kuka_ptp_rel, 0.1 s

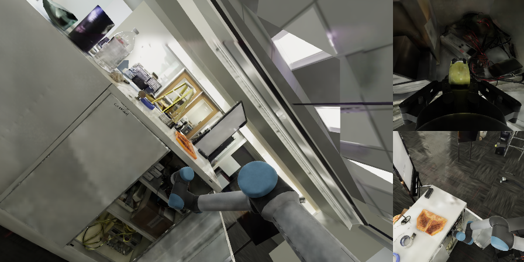R joints -205 -4 61 -184 -106 21, 809 -305 -257, 41 -50 -77, -78 -63 0, 41. Camera 421 432 184, 59 -81 -5, -53 -43 73

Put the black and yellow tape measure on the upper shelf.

PTP_REL {A1 -0.09, A2 0.30, A3 -0.71, A4 0.38, A5 0.05, A6 -0.08}
GRIP(1.6)
